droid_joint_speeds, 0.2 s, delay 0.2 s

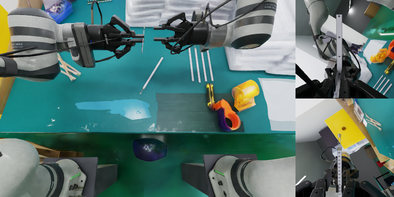R joints -5 11 9 -136 94 94 -29, 473 -43 300, 4 100 -1, -50 1 -86, 33. L joints 52 5 -60 -143 -93 97 -155, 424 16 330, -4 -100 0, -50 2 -87, 10. Camera 67 -1 704, 37 -1 -93, -2 -100 0

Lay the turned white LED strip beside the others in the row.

[0.12, 0.09, 0.07, 0.12, 0.09, 0.05, 0.00, 0.63, 0.00, 0.00, 0.00, 0.00, 0.00, 0.00, 0.00, 1.00]
